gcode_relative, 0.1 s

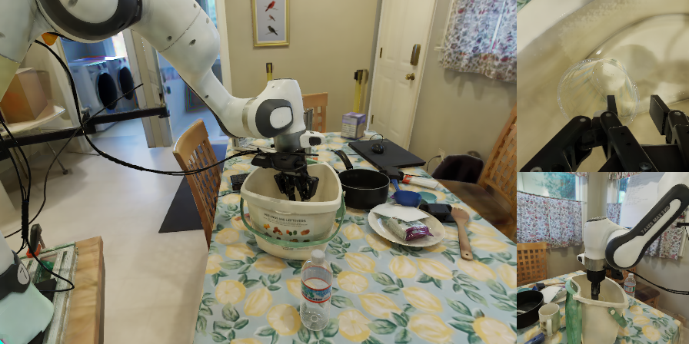R 668 83 143, 6 -17 -98, -40 90 -18, 34. Camera 296 -517 598, 35 83 -44, 91 -41 -5

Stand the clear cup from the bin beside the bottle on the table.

G91 G1 X0.0 Y0.1 Z-4.1 A0.0 B0.0 C0.0 S34.4
